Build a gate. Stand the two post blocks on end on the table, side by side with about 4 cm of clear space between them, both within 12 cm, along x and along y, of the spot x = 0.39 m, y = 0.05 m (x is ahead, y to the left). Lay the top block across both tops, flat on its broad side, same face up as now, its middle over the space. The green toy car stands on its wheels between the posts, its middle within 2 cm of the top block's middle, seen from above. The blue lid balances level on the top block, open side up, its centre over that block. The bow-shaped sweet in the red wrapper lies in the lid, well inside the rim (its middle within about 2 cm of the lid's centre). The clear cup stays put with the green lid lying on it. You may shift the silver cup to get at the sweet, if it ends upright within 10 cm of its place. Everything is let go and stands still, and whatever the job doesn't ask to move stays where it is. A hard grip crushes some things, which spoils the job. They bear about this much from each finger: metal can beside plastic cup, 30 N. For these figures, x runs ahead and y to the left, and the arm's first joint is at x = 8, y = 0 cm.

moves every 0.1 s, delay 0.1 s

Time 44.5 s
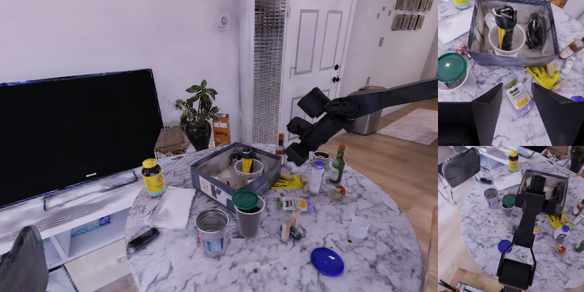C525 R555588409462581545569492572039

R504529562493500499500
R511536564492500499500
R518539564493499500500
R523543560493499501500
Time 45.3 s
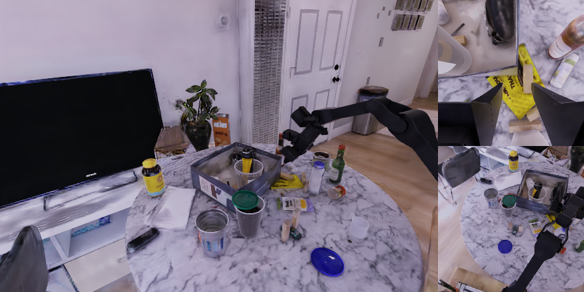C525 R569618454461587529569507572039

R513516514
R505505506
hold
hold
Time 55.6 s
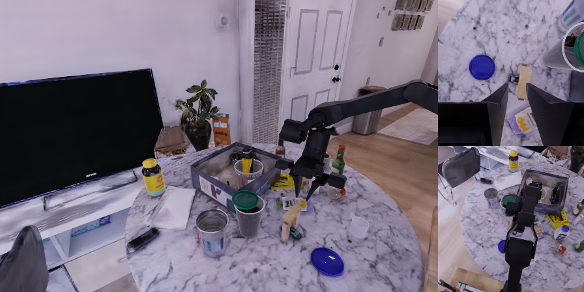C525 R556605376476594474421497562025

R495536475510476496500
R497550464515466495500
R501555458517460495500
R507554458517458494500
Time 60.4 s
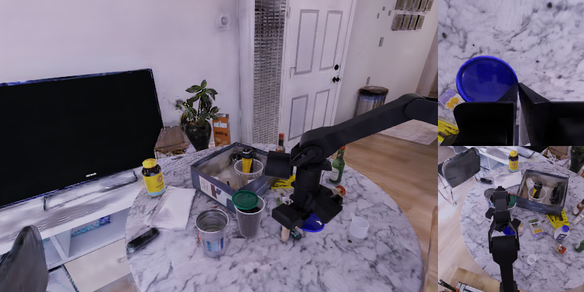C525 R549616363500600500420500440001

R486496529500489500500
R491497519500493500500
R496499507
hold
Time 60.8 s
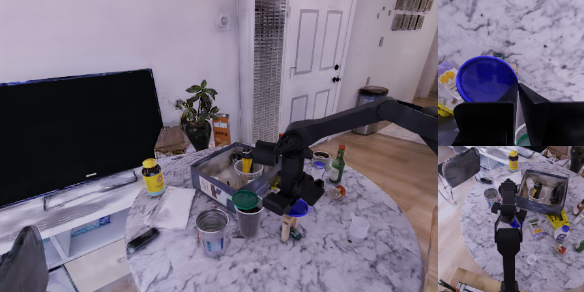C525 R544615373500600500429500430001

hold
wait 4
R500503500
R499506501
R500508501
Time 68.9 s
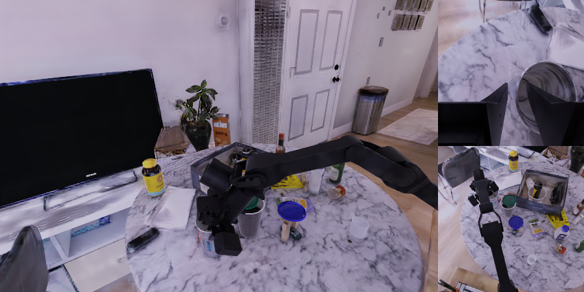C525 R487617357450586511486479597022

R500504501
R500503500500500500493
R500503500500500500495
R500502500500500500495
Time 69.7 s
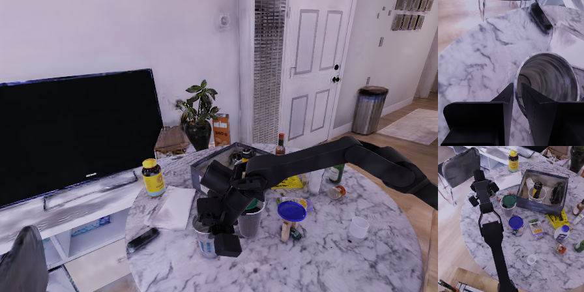C525 R486618357450586512486479597010

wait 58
R500498500
R500497499
R500497497
R500496494500499500500
R500498493
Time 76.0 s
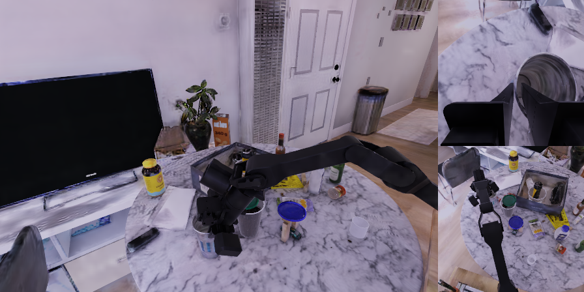C525 R487617357450586512486479597010

R501499494
R501499494500499500500
R501500494
R501500496
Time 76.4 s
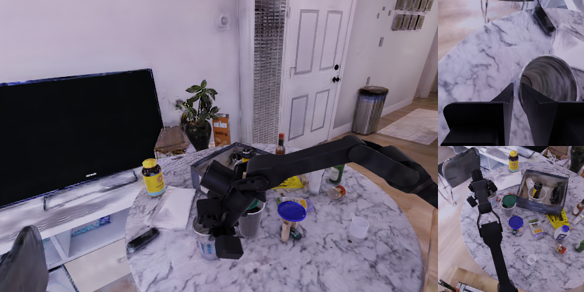C525 R487617354450586511485479597010

R501500496500499500500
R500500496
R500501497
R501500497
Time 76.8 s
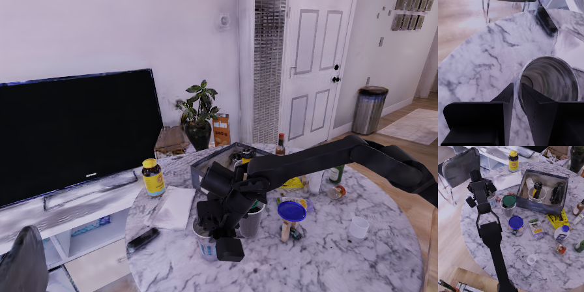C525 R487617353450586510484479596010

R501500496
R501500495500499500500
R501500496
R501500495
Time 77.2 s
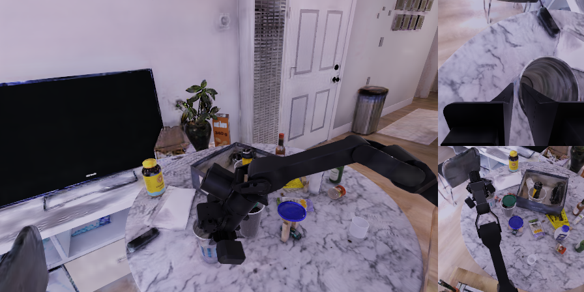C525 R487617351450586510483479596010

R501501496500499500500
R501501496
hold
hold
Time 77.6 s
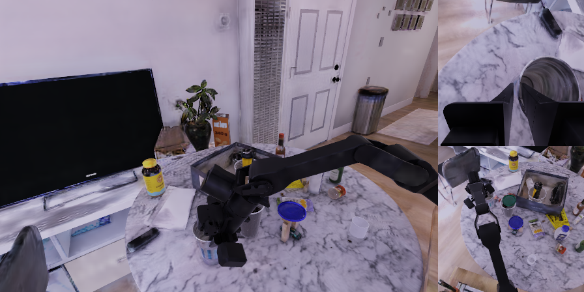C525 R488617349450586509482479596010

hold
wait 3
R499503496500499500500
R498508491
R499507492
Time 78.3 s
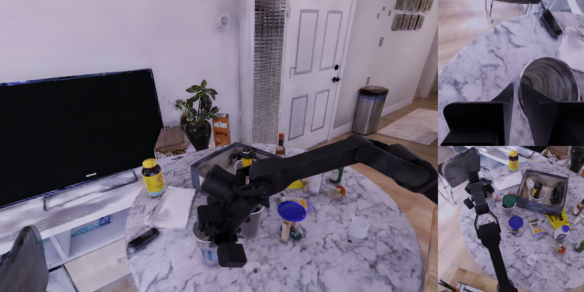C525 R487617349449586509481479596010

R501506492500498499500
R503506492
R504506488500498499500
R504503487500498500500
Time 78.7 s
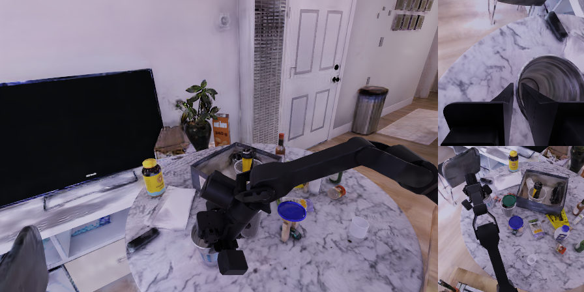C525 R487618345449586508479479595010

R505504489500498499500
R504501489500498499500
R503500488500498500500
R503501487500497500500
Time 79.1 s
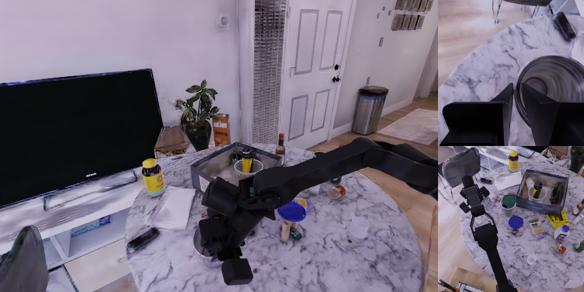C525 R489619340449586506476479595011

R504502487
R504501488500498500500
R504500489500498500500
R505501488
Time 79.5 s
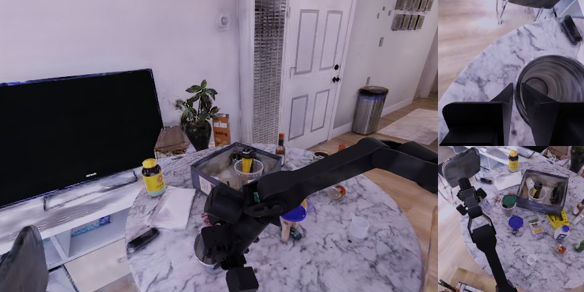C525 R490619336449586505473478594011

R504500489500498500500
R505502488500497500500
R505501488
R505502488500498499500
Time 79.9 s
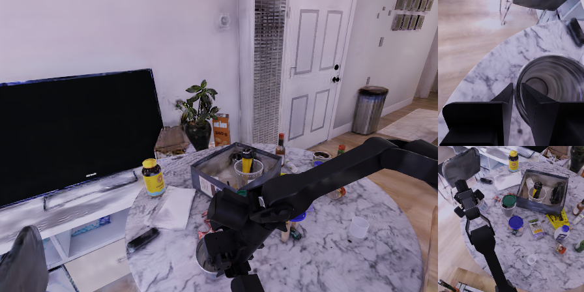C525 R492619331449586504471479593011

R505501488500498499500
R505501489500498500500
R505501489500498500500
R505501489500498500500
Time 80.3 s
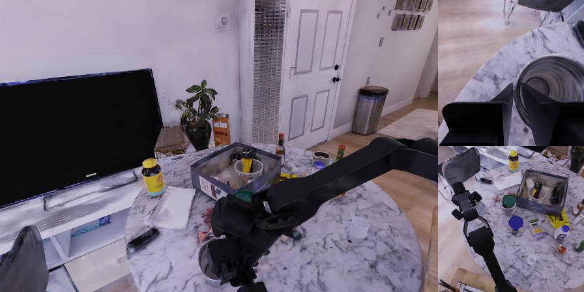C525 R494619326449586502467479592011

R506501489500498500500
R506501489500497500500
R506501489
R506500489500498500500
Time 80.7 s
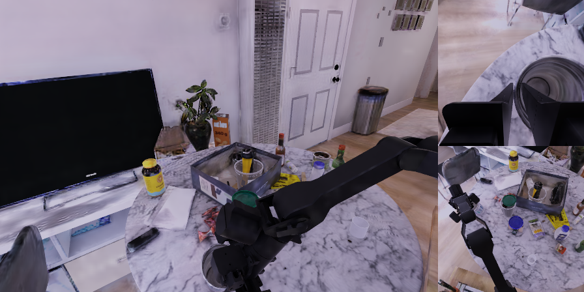C525 R496619322449586501465479591011

R506502489500498500500
R506501489500498500500
R504500493500498500519
R501500498500499500519
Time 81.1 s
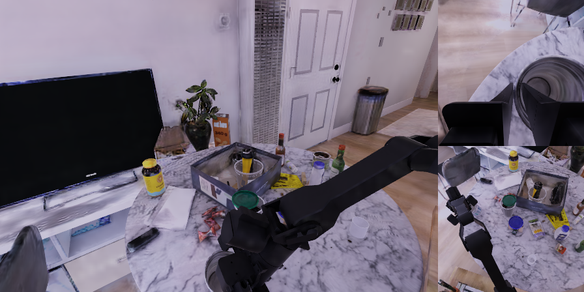C525 R499620317449586499462478590016

R500501500500500499509
hold
hold
hold
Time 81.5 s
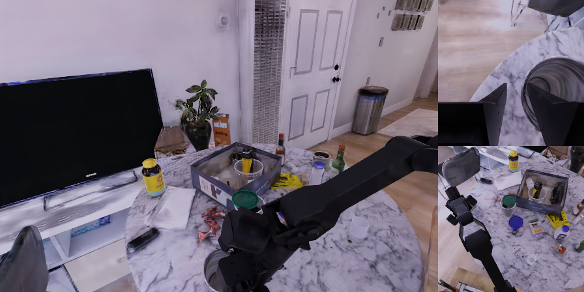C525 R499619317449586499462479590029

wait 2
R502485497
R504470495
R503466493500500501521
R502471495500500501521
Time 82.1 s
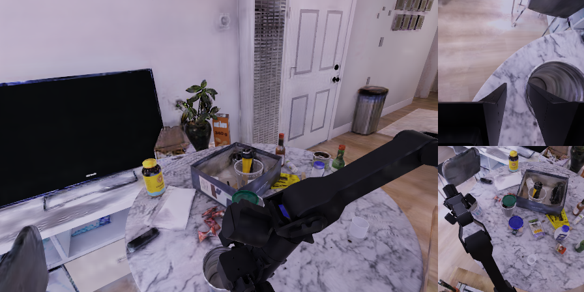C525 R499613316449586499461479590034

R498469511500500500510
R493462527
R494474523
R498492507
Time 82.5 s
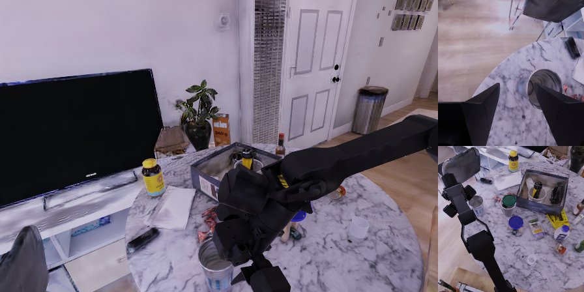C525 R498600322449586499462478590049

R500502497
hold
hold
hold
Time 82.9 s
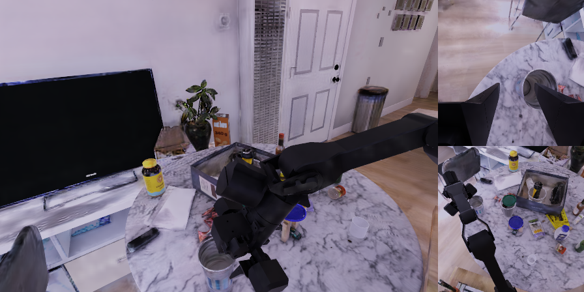C525 R498599322449586499462479590049

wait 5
R500502502499502502500
R500505504498504504500
R500508507497506505500
R502509509496507506500
R505510511495508508500
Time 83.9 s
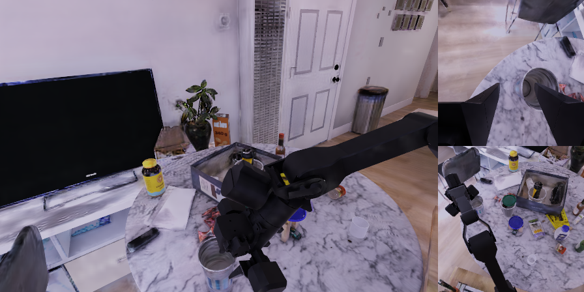C525 R498601324444583499468480593049

R507511512495509509500
R510511512494509510500
R514512513493509510500
R517511513493510511500
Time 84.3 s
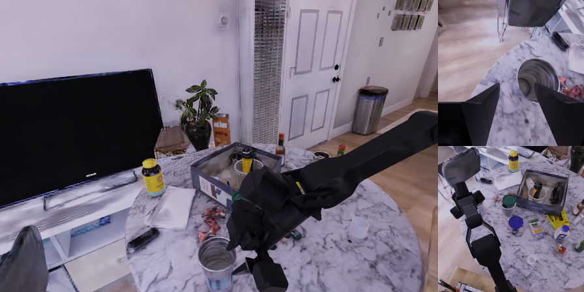C525 R501606328434575501483483597049

R520510512493509511500
R522508512493509510500
R524507510494508509500
R524505508494507509500
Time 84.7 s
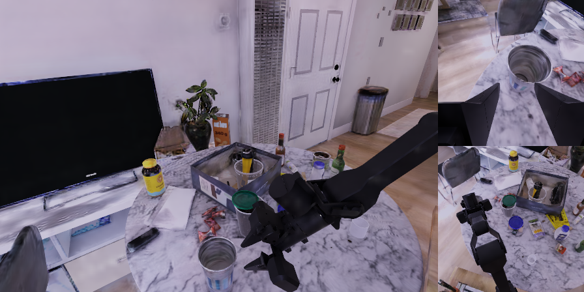C525 R507609333425566503496490599049

R523504507495506508500
R519502506496505507500
R515501505497504505500
R509501503498502503500
